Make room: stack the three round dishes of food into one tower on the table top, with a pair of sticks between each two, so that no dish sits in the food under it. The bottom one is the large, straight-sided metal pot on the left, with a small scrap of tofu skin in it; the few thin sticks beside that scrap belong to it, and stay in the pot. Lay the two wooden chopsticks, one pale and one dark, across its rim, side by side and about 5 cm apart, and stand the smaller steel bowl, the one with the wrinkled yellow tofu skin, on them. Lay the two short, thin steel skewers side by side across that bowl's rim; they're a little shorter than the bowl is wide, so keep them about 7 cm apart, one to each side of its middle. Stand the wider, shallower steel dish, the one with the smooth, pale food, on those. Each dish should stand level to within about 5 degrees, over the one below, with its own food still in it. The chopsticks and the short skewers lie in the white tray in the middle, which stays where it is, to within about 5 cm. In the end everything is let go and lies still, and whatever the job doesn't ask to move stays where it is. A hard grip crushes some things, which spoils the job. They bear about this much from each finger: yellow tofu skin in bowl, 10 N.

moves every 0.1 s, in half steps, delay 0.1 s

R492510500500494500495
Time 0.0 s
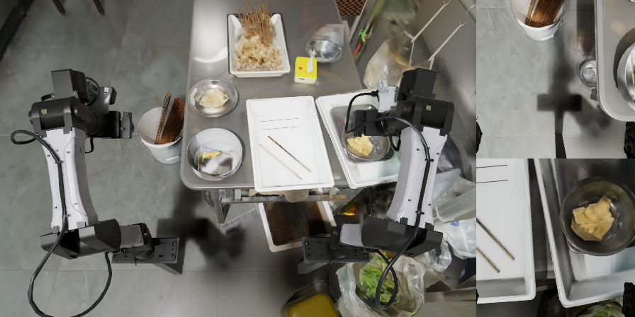C562 R593664362501587548600500499094 L416663360502588548600498500094

R484518500498486501495
R471532501498476501489
R459534503502466499491
R452536505504460499487
R450530505508458500492
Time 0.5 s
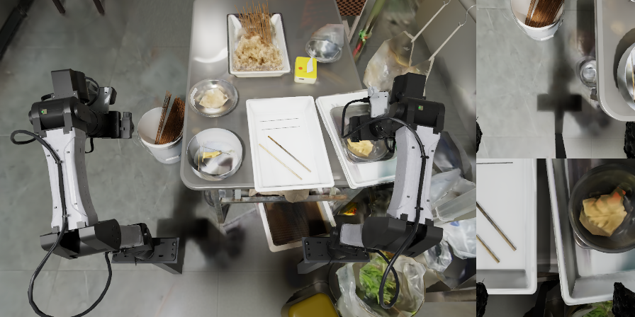C562 R589673361495591541600501510078 L416663360502588548600498500094

R450524505511458501488
R450526507511456501491
R448526508509456502487
R446528508509456502491
R446528506509456502487
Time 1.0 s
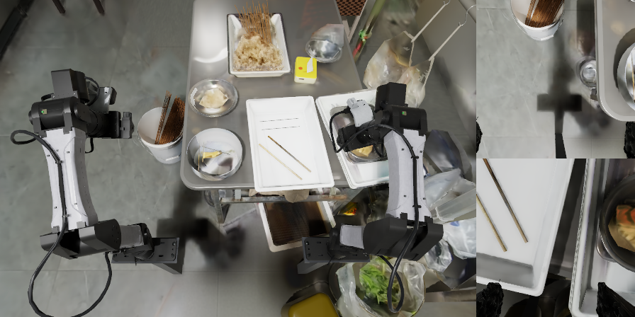C562 R582682361486592537594501533058 L416663360502588548600498500094

R448532506509456502491
R448530506509456502488
R452526505509458502492
R460516505509468504495
R464514505507472504491
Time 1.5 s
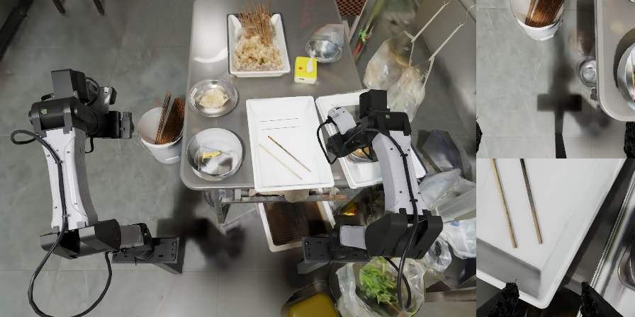C562 R575689361479592533585501552042 L416663360502588548600498500094

R468512504507474504492
R468514504505476503500
R469514502503478503500
R474512503503482505500
R476514502502482506500
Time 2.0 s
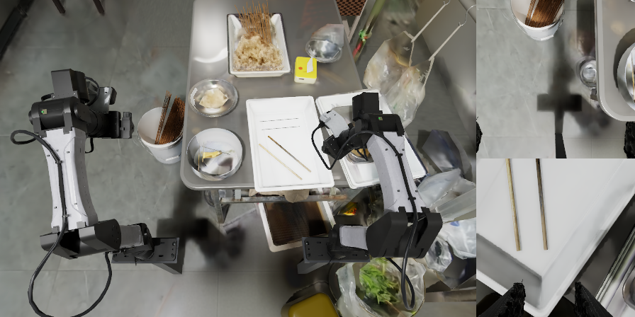C562 R571692361476592532579499562034 L416663360502588548600498500094

R476516502501484504500
R473516501501482504500
R473514501499484504500
R480510501500488506500
R484508502500492506500
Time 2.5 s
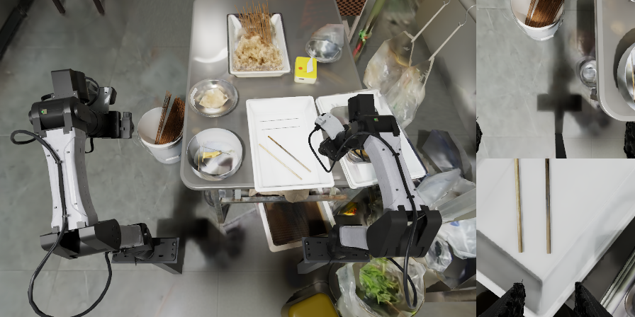C562 R569694361475592530574498567034 L416663360502588548600498500094

R486506502500494506495
R485506500500494506500
R485506500500494506500
R487504499499494504500
R492502500
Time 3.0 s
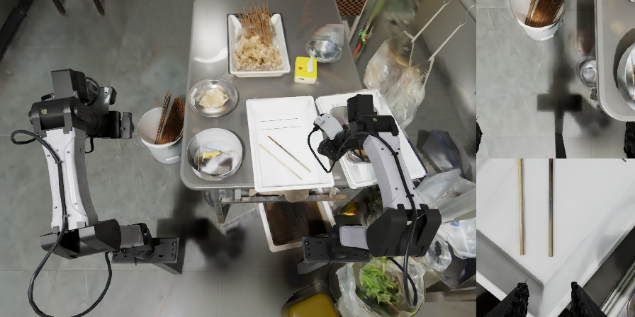C562 R568695361473591530573499568030 L416663360502588548600498500094

R494500502
hold
hold
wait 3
R494514508
R486530516
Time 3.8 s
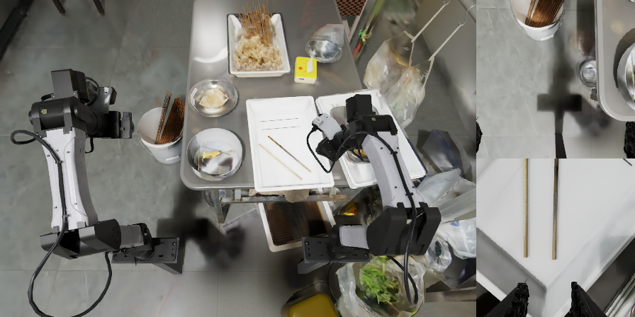C562 R567695362471591529571500570030 L416663360502588548600498500094

R476552527
R474564534
R473566540502506499500
R477564545504508499500
R478562549506510498500
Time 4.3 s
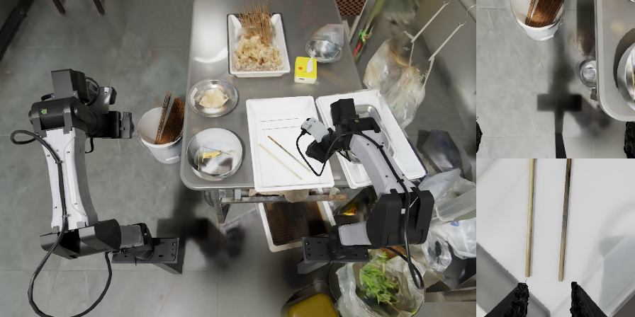C562 R560707366469592526568503573030 L416663360502588548600498500094

R478562551506510498500
R478564551507510496500
R478564551507510496500
R480562551507510496500
R484556550507510496500
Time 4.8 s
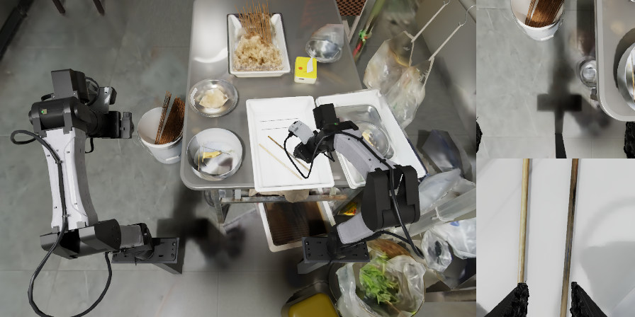C562 R552721372468591525568504573030 L416663360502588548600498500094

R492542541507510494500
R497536534507510494500
R501534527505510495500
R504536522503510495500
R507530517503510495500
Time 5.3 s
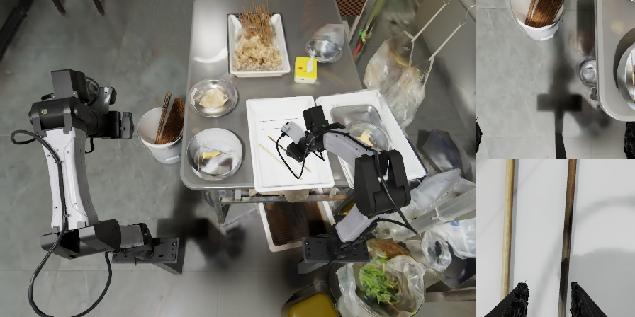C562 R549728377468591527569503573030 L416663360502588548600498500094

R507526512503508495500
R509522510502508493500
R510524508502508493500
R512522505500508494500
R514522505500508494500
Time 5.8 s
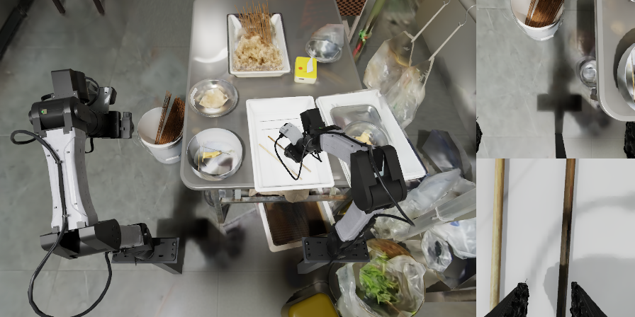C562 R548732379468590528569502572030 L416663360502588548600498500094

R514522505500508494500
R514522505500508494500
R513520503498508494500
R513514503500508494500
R513510503500508494500
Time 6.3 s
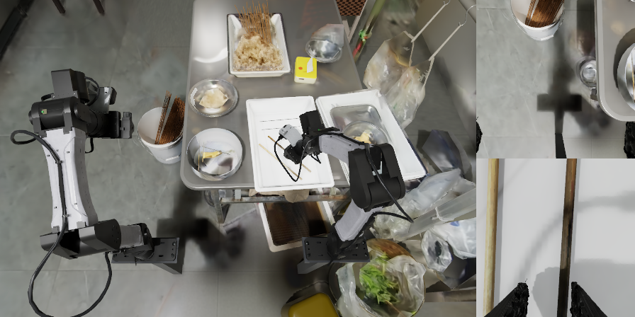C562 R548734379468590528569502572030 L416663360502588548600498500094

R513508503500508494500
R513508503500508494500
R513508503500508494500
R513508501498506494500
R508506500
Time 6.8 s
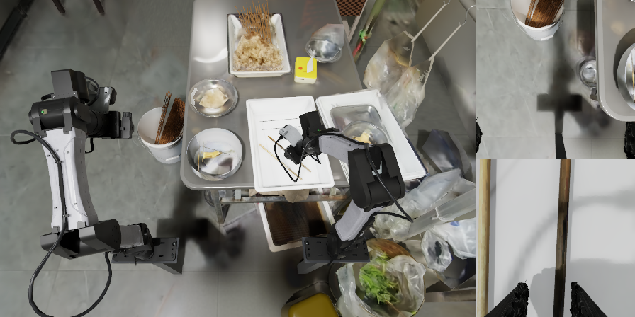C562 R549735379470591529571501571030 L416663360502588548600498500094

R504504501
hold
hold
hold
hold
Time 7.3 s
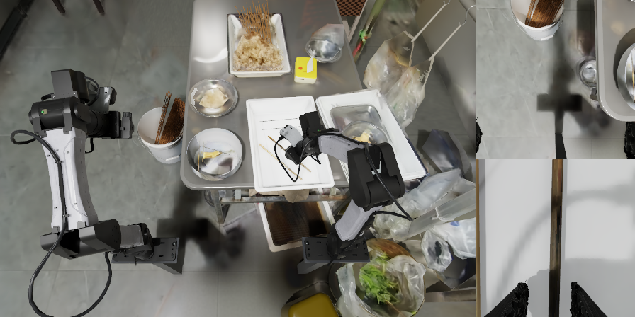C562 R550736379472591529572500570030 L416663360502588548600498500094

R500498500501500502470
R500498500501500502470
R500498500501500502488
R500498500501500502495
R500498500501500502495
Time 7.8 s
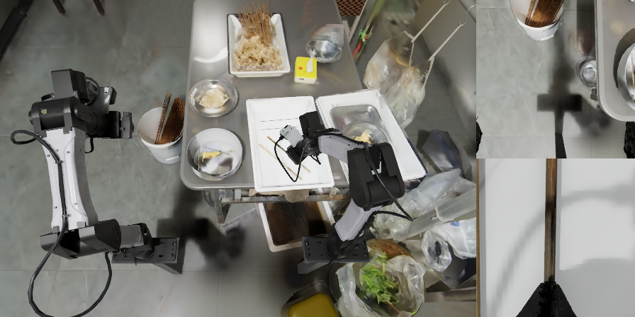C562 R550736379472591529572500570005 L416663360502588548600498500094

R500498500501500502495
R500476500
R498454501
R498410499
R498368501
R485336500505496503495
R475328490505496503495
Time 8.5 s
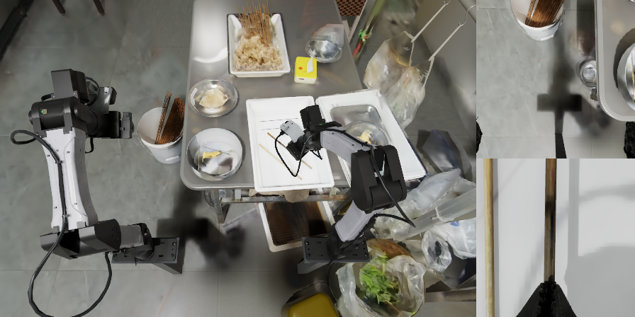C562 R549722382471591531572499570005 L416663360502588548600498500094

R443360472499494504495
R413392455495494503495
R404434451494496502495
R412458457496500501495
R424472473
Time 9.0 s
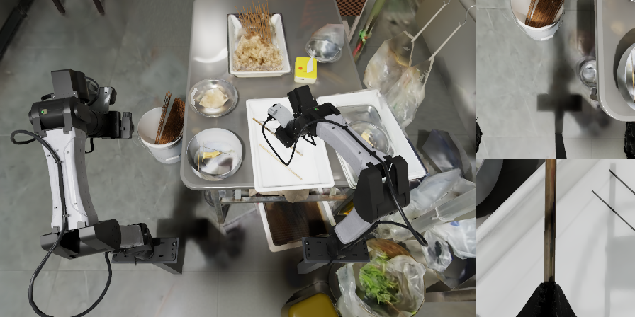C562 R531704377465589529566501575005 L416663360502588548600498500094

R453476488500508500495
R449480495502506499495
R441490497502506499495
R422494494504504499495
R437490498
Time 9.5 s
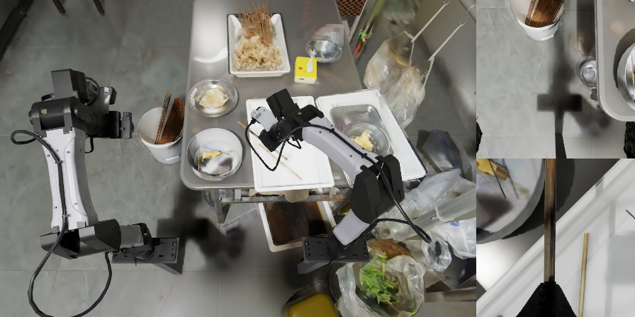C562 R518704373465590527566503575005 L416663360502588548600498500094

R437484504507504502495
R431480512510506506495
R416480512512504505495
R428482509512502505495
R428482509512502505495
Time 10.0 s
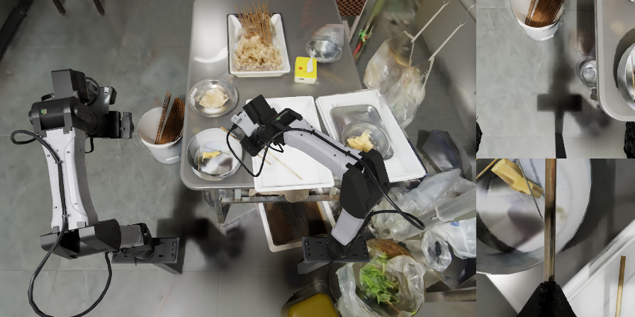C562 R504705369464589526564503577005 L416663360502588548600498500094

R425480514512504507495
R410480514512504507495
R426480509512502507495
R432482510510504506495
R442480514510506506495
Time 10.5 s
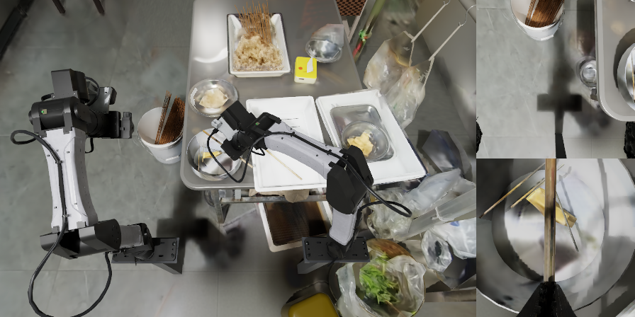C562 R492705367462589527562503578005 L416663360502588548600498500094

R440480516512506505495
R444484509509502504495
R455484508509502504495
R466482513509504504495
R474484513509504504495
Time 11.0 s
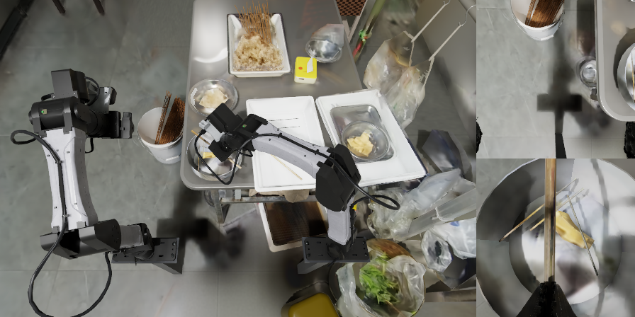C562 R482705367460587528562503578005 L416663360502588548600498500094

R473484514509504502495
R470484512507502502495
R470484510507502502495
R475488507507502502495
R477490506506502500495
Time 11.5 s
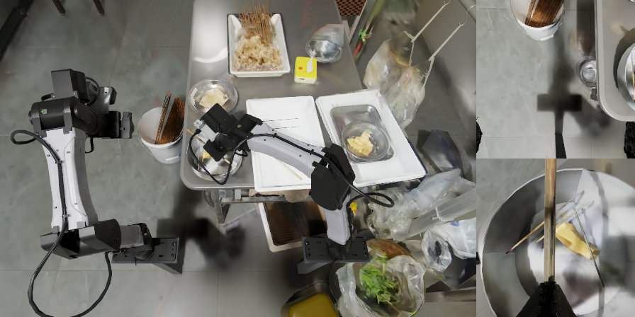C562 R479704367459587529562503578005 L416663360502588548600498500094

R481490507506502500495
R486488510506502500495
R492488510506504500495
R492488510506504500495
R492488510506504500495
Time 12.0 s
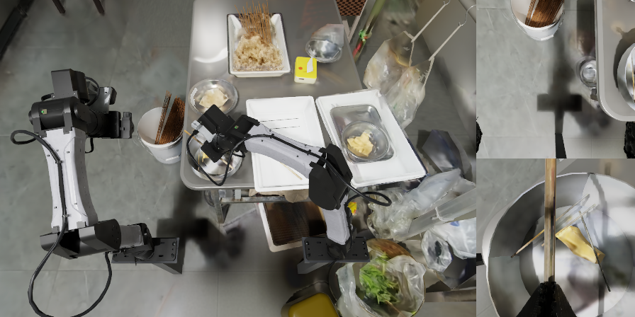C562 R477705367459587529563503578005 L416663360502588548600498500094

R492486510506502500495
R494488508
R497494505
hold
hold
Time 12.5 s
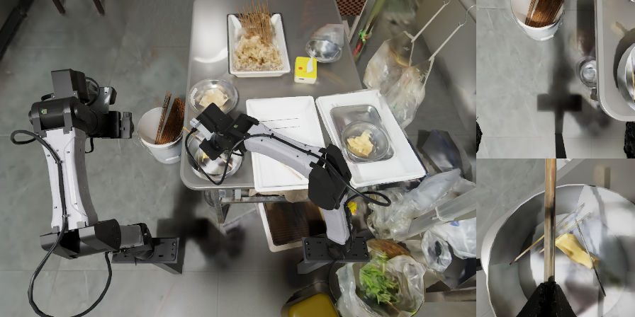C562 R476703368459585532563502577005 L416663360502588548600498500094

hold
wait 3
R501518498497500497495
R502534499496500493495
R502550499494500491495
R502556501493500489495
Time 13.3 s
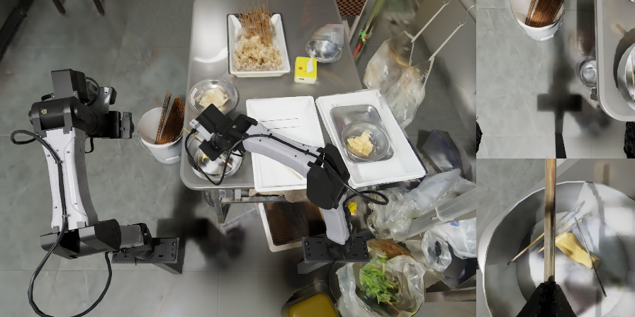C562 R476705368461586531563501577005 L416663360502588548600498500094

R504550501494500491495
R504532501496500493495
R504526501497500495495
R504524501
R504524501497500495495
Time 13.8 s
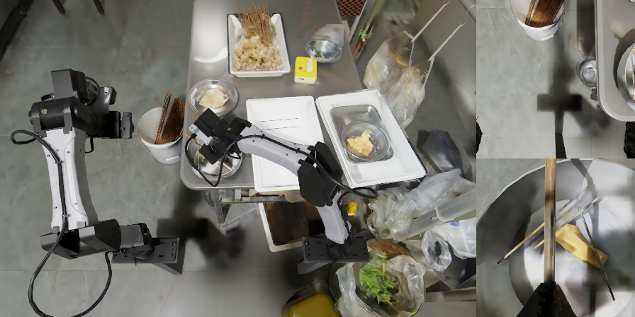C562 R476713368465589528563501577005 L416663360502588548600498500094

R504526501497500495495
R504528501497500495495
R504526501
R504520501497500497495
R504516501
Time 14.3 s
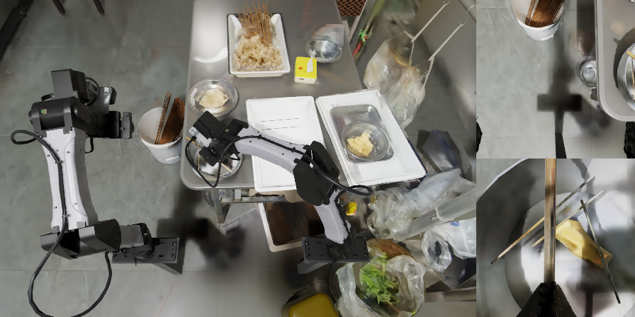C562 R476716368467591526564501577005 L416663360502588548600498500094

R504514501
R504510501
R504508501
R504508501
R504508501
R504508501499500498517
R504508501499500498517
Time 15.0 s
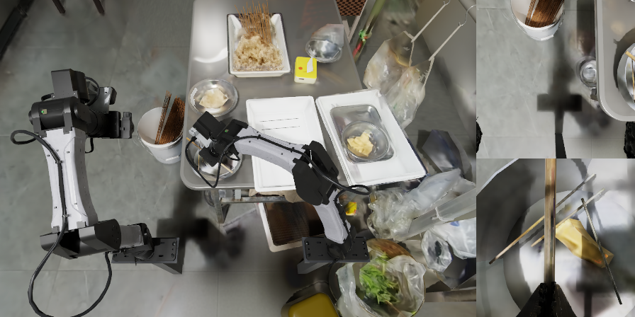C562 R476717368467591526564501577008 L416663360502588548600498500094

R504508499499500498513
R504506499
R502506499
R502504499
R502504499
R502504499
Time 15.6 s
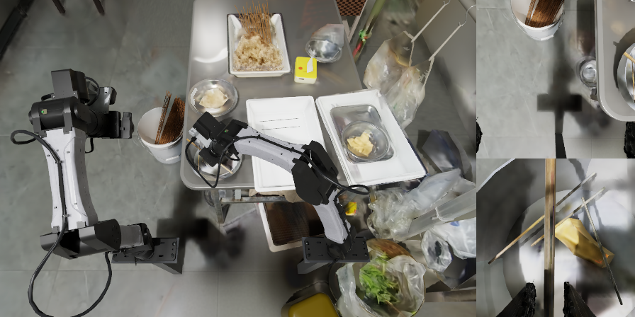C562 R476718368468591526564501577021 L416663360502588548600498500094

hold
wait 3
R501478502503500503500
R500458500505500509500
R508424500510500514500
R515390500514500521500
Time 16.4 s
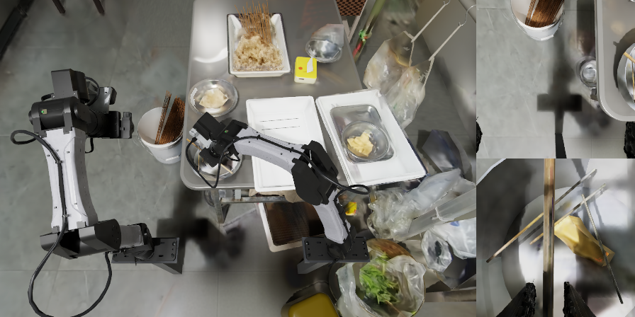C562 R477719368469592525564500577021 L416663360502588548600498500094

R540382502514502521500
R560382507514502521500
R571404510511504518500
R577434509507502512500
R576452505505500509500
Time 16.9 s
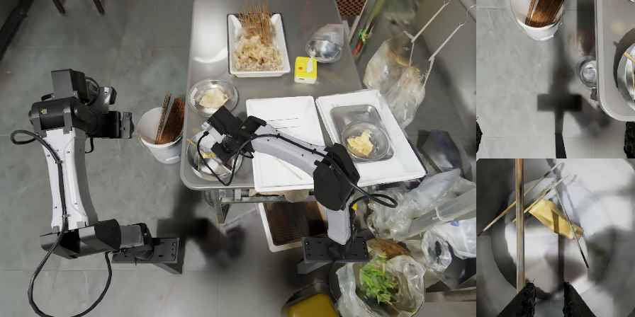C562 R490709369467589531567499575021 L416663360502588548600498500094

R574458499503498510500
R574454499503498512506
R574452499503498512506
R572452497505496511500
R572460497503496512500
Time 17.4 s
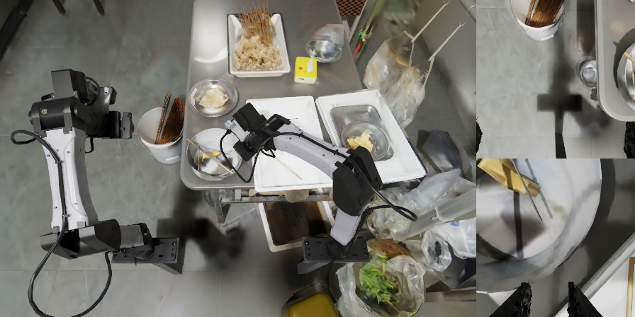C562 R507710370471591530569498572026 L416663360502588548600498500094

R573468495503496510500
R571472495503496510500
R569480494503496510500
R567486495503494512500
R563490496505494511500
